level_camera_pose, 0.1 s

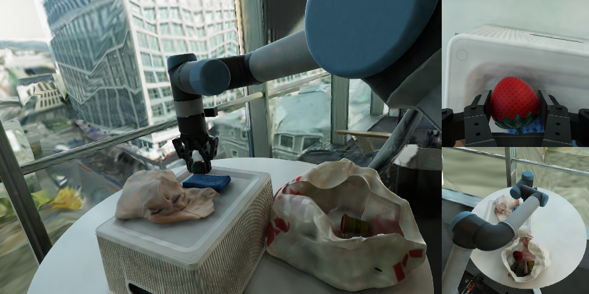R -98 291 686, 0 100 -1, 93 -1 -38, 42. Camera 471, -4 33 94, 99 12 0
R476573421500600499593499462042

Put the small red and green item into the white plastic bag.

R476572421500600499593500462002
